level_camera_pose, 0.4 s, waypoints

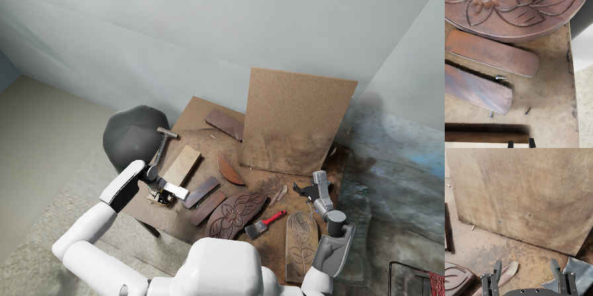R 379 1068 426, -16 58 80, 98 0 19, 70. L -212 1156 381, 22 97 -9, -42 1 -91, 22. Camera 1260, 2 87 49, 100 -2 0
R595767357484558580598500519070 L447789345522597491458501409022

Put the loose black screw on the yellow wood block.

L451796339503600497422500437021
